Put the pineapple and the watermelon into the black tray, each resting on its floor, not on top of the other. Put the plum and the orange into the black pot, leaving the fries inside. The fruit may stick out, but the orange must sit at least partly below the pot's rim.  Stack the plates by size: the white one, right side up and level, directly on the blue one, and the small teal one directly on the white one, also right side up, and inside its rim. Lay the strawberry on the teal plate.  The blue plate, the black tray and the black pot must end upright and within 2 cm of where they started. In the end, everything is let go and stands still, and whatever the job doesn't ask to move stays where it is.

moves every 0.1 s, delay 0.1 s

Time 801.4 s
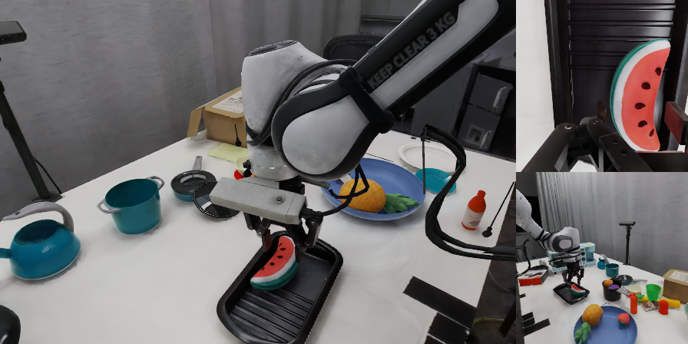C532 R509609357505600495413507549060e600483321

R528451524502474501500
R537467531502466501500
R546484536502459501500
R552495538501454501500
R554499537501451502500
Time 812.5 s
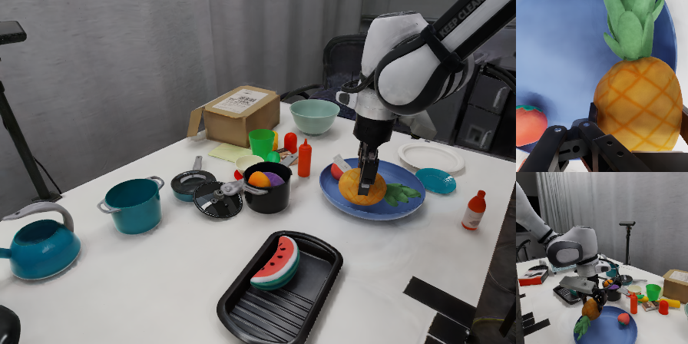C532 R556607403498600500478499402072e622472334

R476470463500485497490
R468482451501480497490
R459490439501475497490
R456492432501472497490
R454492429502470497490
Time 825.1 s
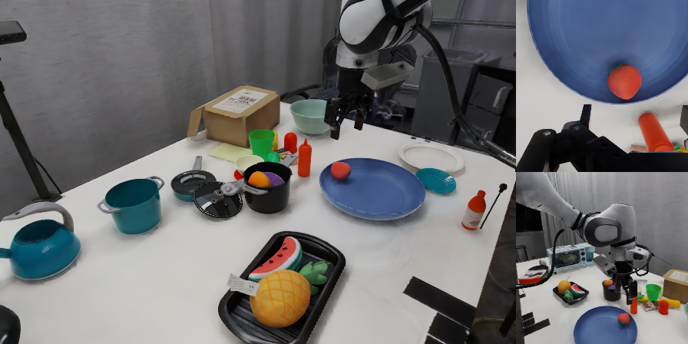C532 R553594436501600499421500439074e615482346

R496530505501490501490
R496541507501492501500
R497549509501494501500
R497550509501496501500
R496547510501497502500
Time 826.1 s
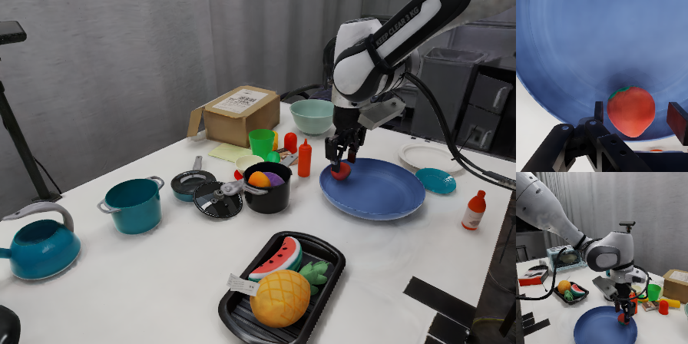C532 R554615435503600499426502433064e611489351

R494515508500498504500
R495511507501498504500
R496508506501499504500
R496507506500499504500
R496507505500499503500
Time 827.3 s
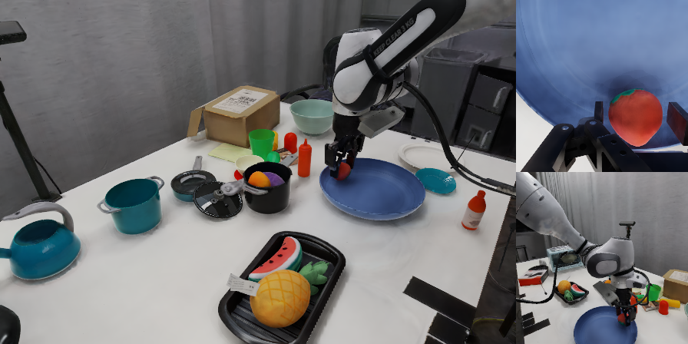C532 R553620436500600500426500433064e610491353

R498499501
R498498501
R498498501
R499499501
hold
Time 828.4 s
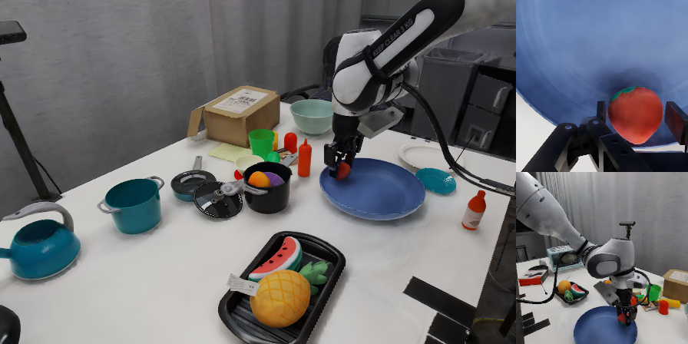C532 R552620437500600500426500432055e610492353

R501500499499500499460
R501500499499500499460
R501500499499500499460
R501500499500500500460
hold
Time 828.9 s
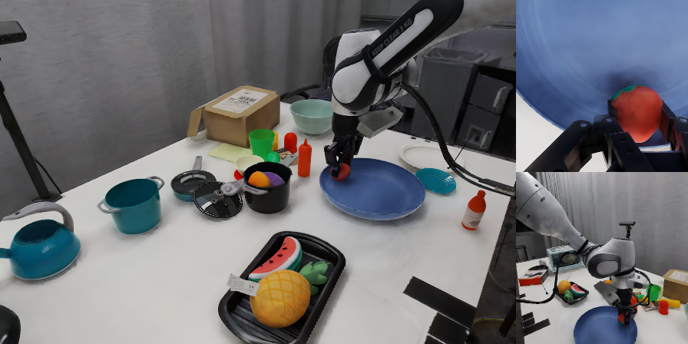C532 R552620437500600500426499432041e610492353

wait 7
R501495498
R502490497
R502475497
R502460497
R506448497
R511441496
R527451495
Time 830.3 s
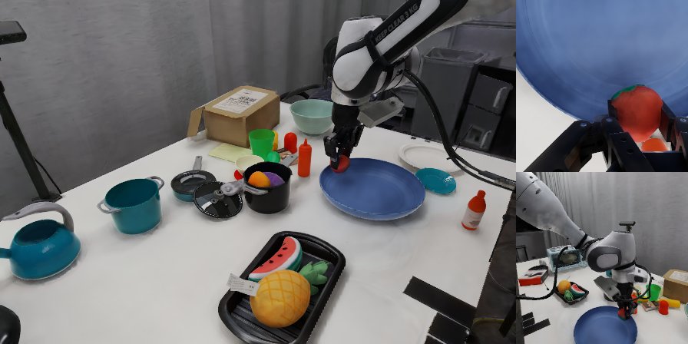C532 R551610437498600500426498433041e613488351

R542464493
R566480489500499497490
R583491485500499497490
R596494483500499497490
R601494482
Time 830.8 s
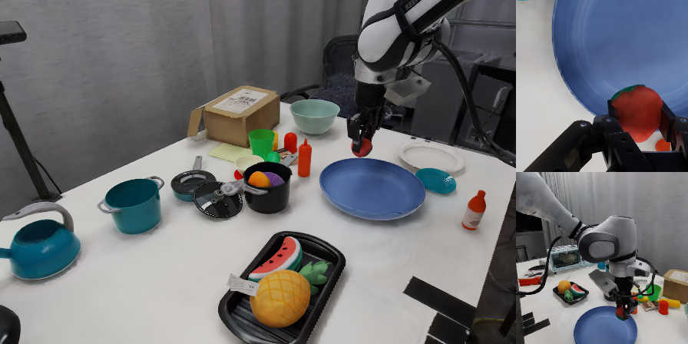C532 R567602437499600498426498433041e620480347

R598493481
R593492480
R580492480
R568492482
R550498487
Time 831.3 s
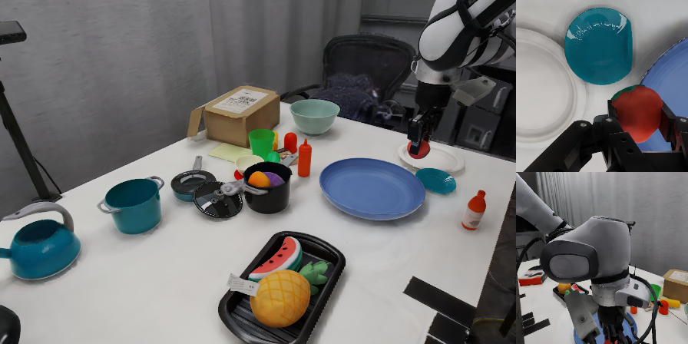C532 R604602433500600497426498433041e633471342

R536505492
R521518496
R511530498
R505535500
R502539501
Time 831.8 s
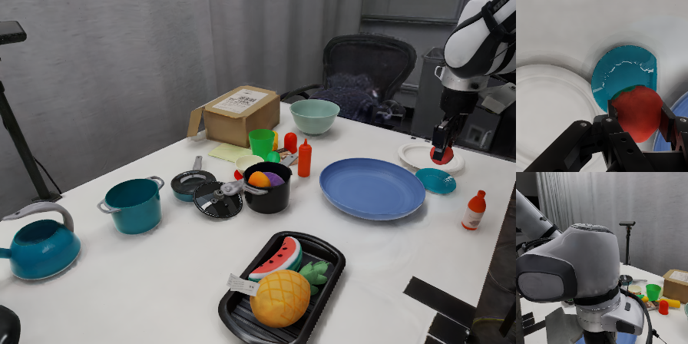C532 R613607431500600498426499432041e637470341

R500535502
R499529503
R499520502
R500513502
R500506501
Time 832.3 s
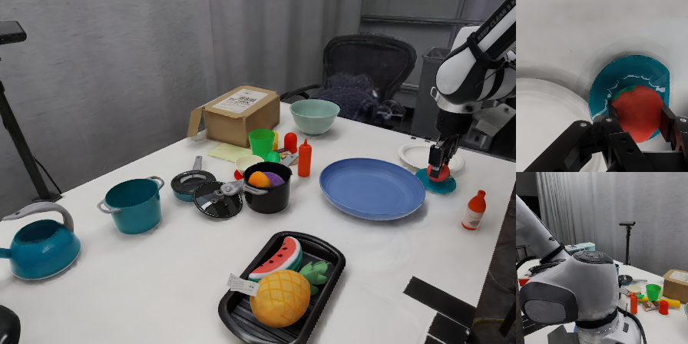C532 R613618430501600498427499432041e633474347

R500503499
hold
hold
hold
hold
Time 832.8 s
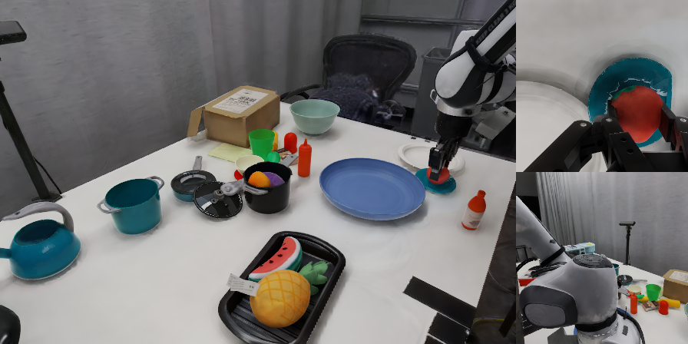C532 R613619430501600499427500432041e633475347

hold
hold
hold
hold
R500498500
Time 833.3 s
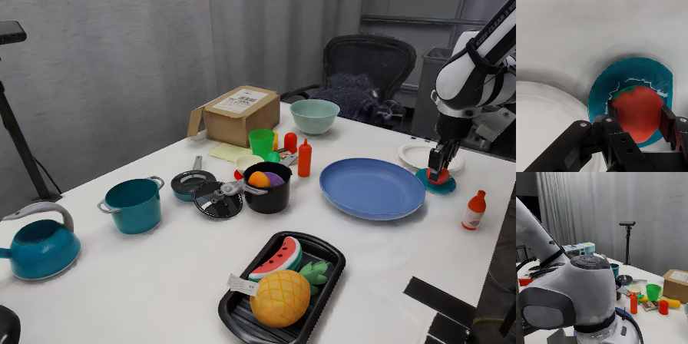C532 R613620430500600500427500432041e633475347

R500498500
R502499498
R503501497
R508502493
R512502489
R518502483
R523501479
R526501476
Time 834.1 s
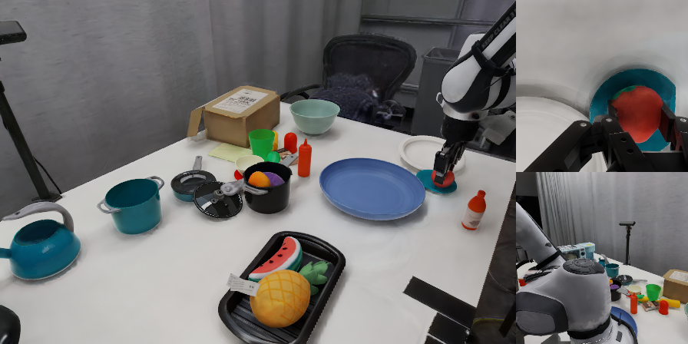C532 R617621428500600500427500432041e634474347

R528500474
R526499476
R523499478
R518499482
R513500487
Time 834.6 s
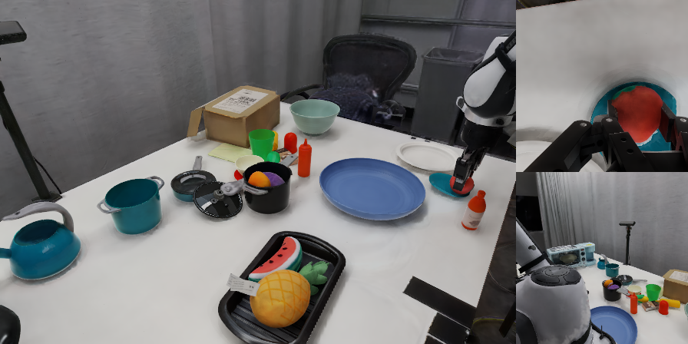C532 R626621420499600500426500432041e638471343

R509500491
R506500495
R505500497
R504500499
R504500499
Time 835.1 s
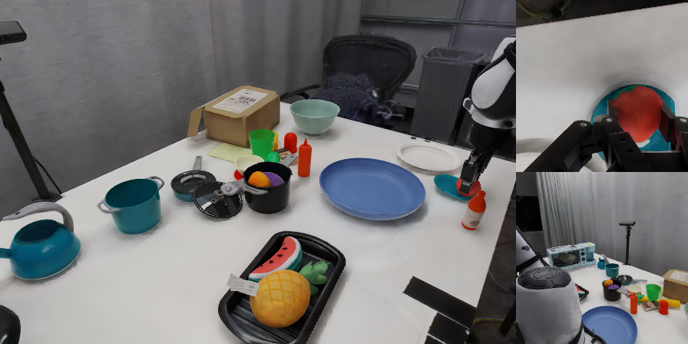C532 R627621418499600500426499432041e639470342

R504500499
R504500499
R502500499
hold
hold
hold
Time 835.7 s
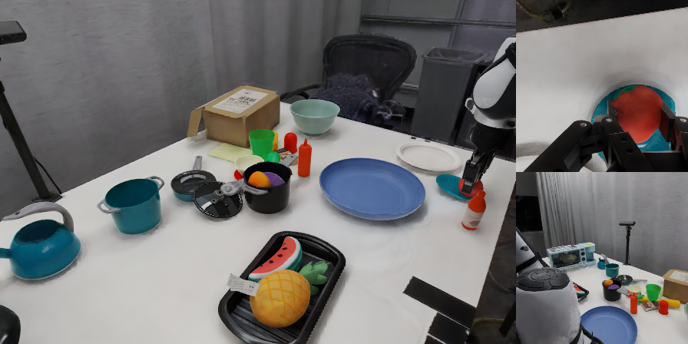C532 R628621418500600500426500432041e639470342

hold
hold
hold
hold
hold
R501500500500500500521
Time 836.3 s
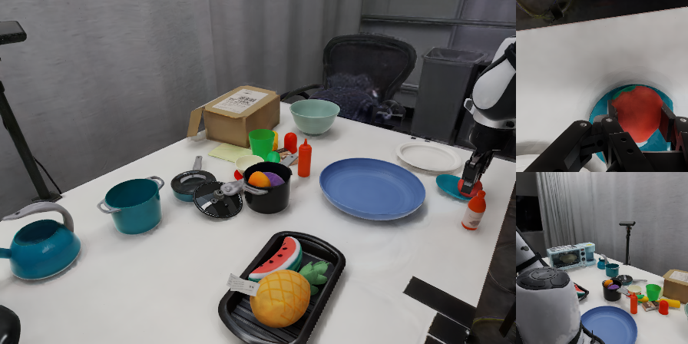C532 R628621418500600500427500432041e639470342

R501500500500501500521
R501500500500501500521
R501500501500501500514
hold
hold
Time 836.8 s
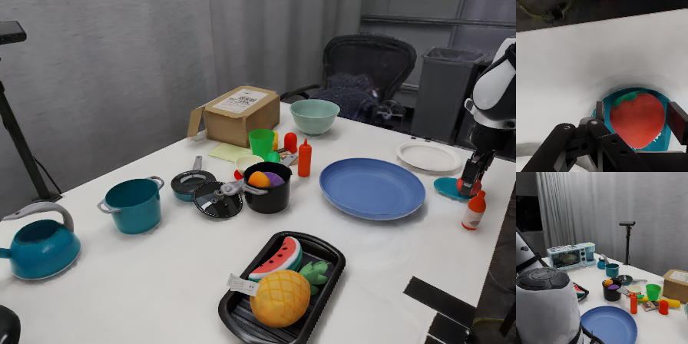C532 R628621418500600500427500432062e639470342

hold
hold
hold
hold
hold
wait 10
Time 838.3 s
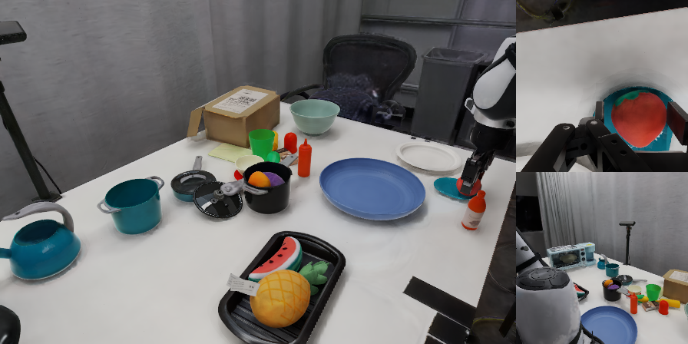C532 R628621418500600500426500433063e640470341

R500495497
R500491495
R500477494
R501464494
R500455495499498501500
R497449498499496502500
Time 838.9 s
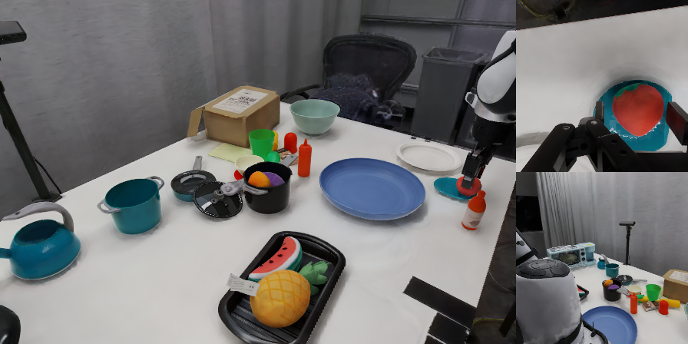C532 R628614419501600501427501432063e642468338

R492459502497489503500
R487471506496482503500
R482485513493470504500
R477496518491462505500
R471502524489455505500
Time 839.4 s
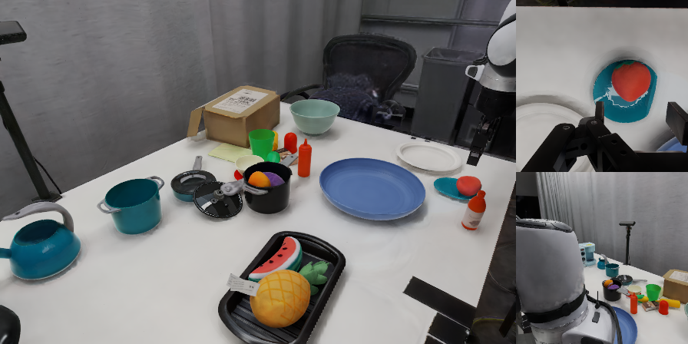C532 R626602421498600498441497419063e645465332

R467507529487451505500
R466510533486449504500
R465512535485449503500
R465512536485448502500
R465512536485448500500
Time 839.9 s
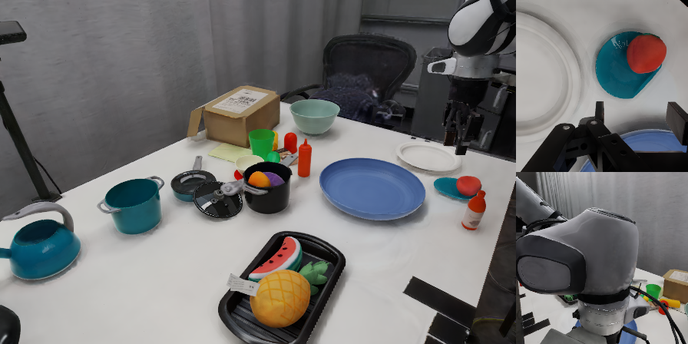C532 R616600430501599483497484401063e639470342

R467511537486447498500
R468510538486447496500
R468509538487447495500
R468509538487447494500
R467508538488448492500
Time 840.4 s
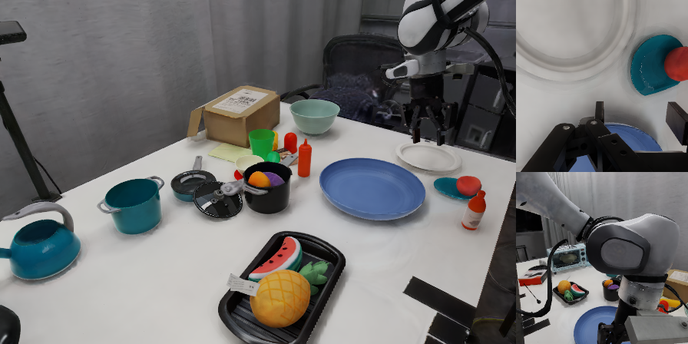C532 R606601442523594476559467426063e628484357

R466508537489448491500
R465508535491449490500
R464508534492449489500
R467507529493455490500
R470507525494460491500
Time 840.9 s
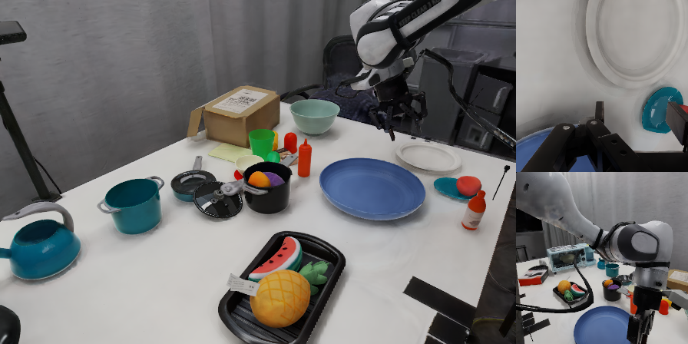C532 R596601454547588491585453476063e619495363

R476506520495468493500
R481506516495473494500
R485507511496481496500
R488508508497487498500
R491514507497491500500
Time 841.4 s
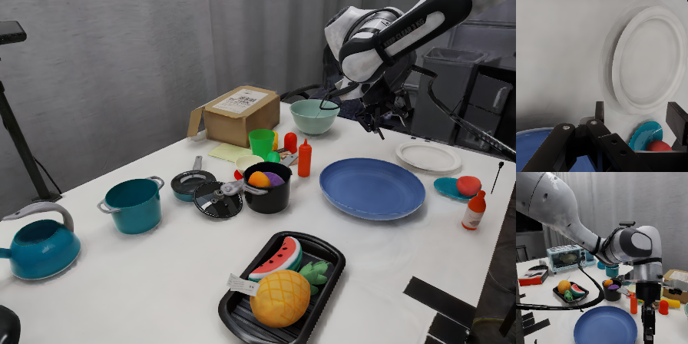C532 R592601460555583504583445501063e615499364

R495519507497494501500
R496521504497495501500
R498520502498495501500
R496516501498496501500
R495512500498496502500
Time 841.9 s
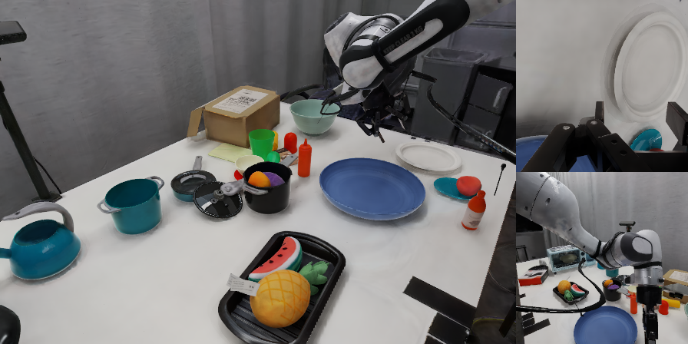C532 R593604461556583504583444503063e615500365

R494510499498496502500
R493509499498496502500
R493509498498496501500
R493509498498496501500
R494508497498497501500
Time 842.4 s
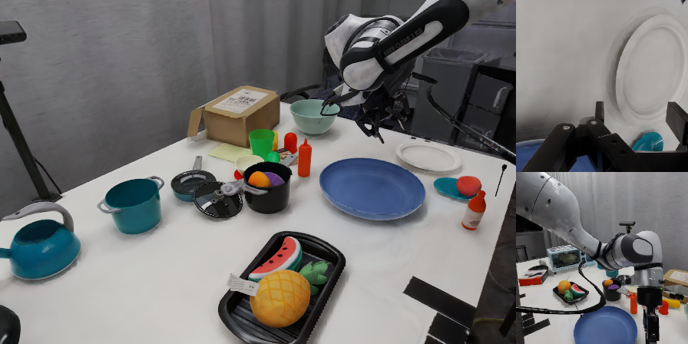C532 R593605461555583505583445505063e614501365

R495507497
R496504497
R498501497
R499500498
hold
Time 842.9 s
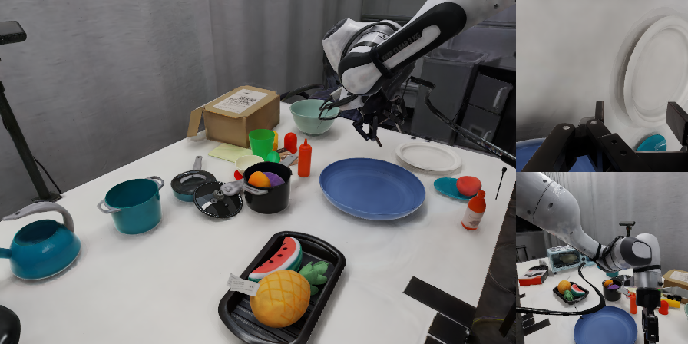C532 R592607461555583505583445507063e614502365

hold
hold
hold
hold
hold
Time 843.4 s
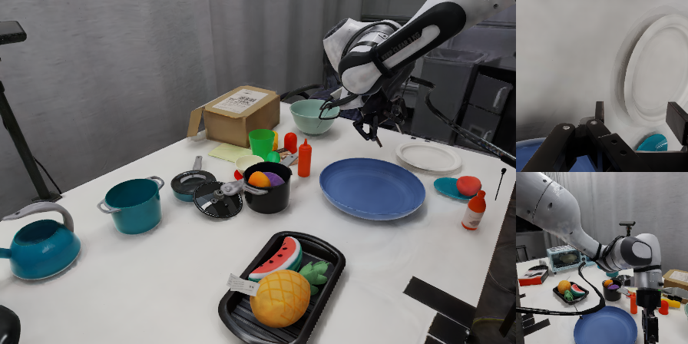C532 R592607461554584505584445507063e614502365

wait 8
R502501501500500500467
R504504502500500500467
R510515504500500500470
R516526505500500500481
R520534505499500500491
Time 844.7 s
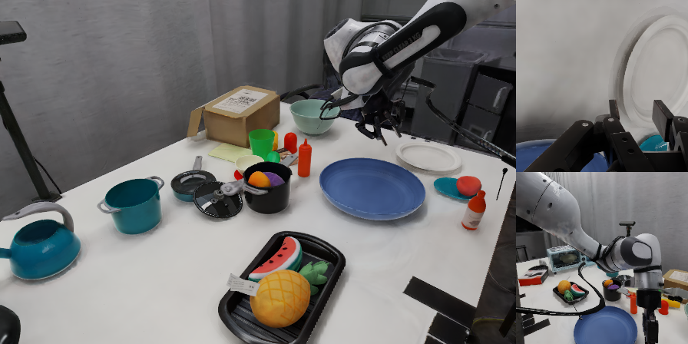C532 R593608461554584505584445507034e614502365

R522539505
R519536505
R516531505
R511523504
R508516503
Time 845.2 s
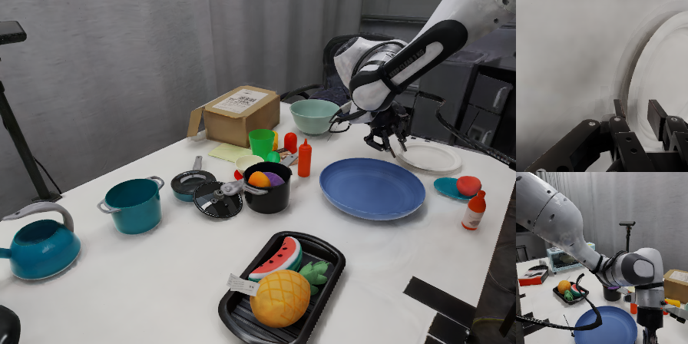C532 R600619461554584503584446507029e615504367

R505511502
R504508501
R505507502
R506508502
R508508503
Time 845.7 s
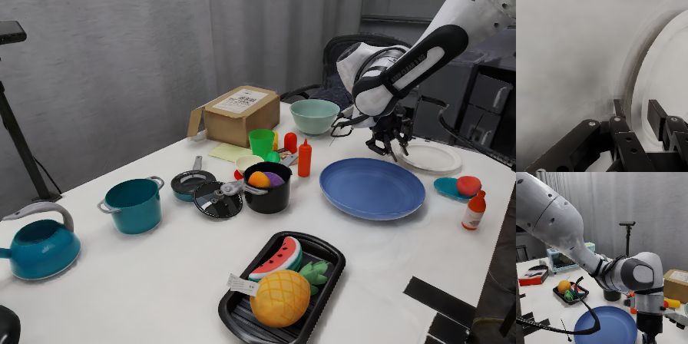C532 R601621461554584503584446507029e615504368

R508508503
R507506504
R505505504
R504504504
R503503504
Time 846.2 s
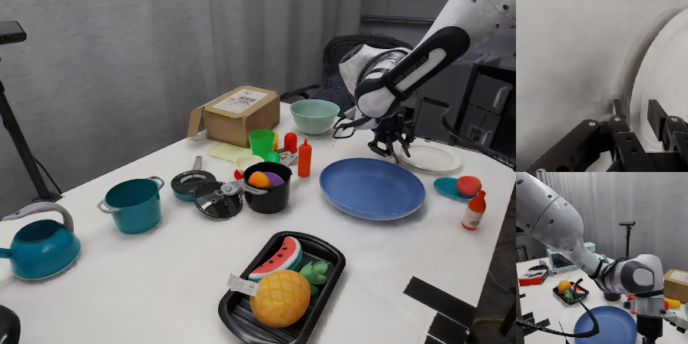C532 R603622461554584503584446507029e616504368

R503503503
R502503503
R501503502
R499503501
R498503500
R498502500
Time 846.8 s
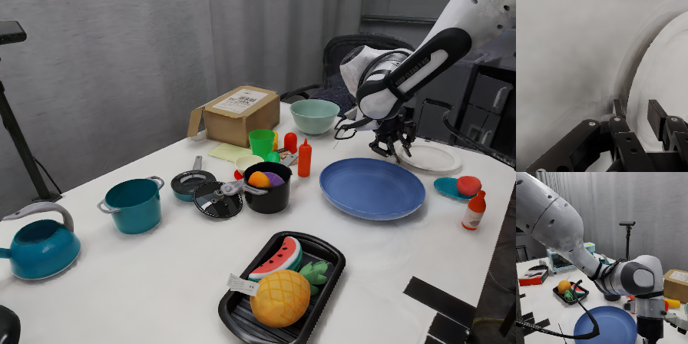C532 R604623462554584504583445508029e616505368

R499502501
R499501501
hold
R499501500500500500471
R499501501500500500471
